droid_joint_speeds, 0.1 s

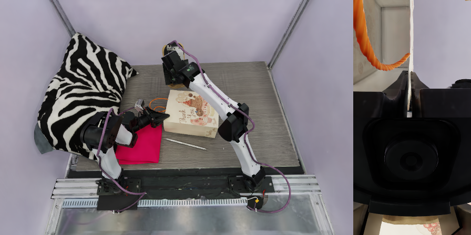R joints 42 131 141 -55 27 22, 466 25 232, 76 10 -64, 14 -99 2, 63. L joints -14 107 24 79 41 -87, 320 82 122, 57 -82 -6, 4 -5 100, 3. Camera -170 9 952, 50 2 -87, -1 -100 -3

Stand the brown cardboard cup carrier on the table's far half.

[0.00, -0.03, -0.06, 0.04, 0.00, 0.00, 0.00, 0.00, -0.02, 0.00, -0.04, 0.00, 0.01, 1.00]
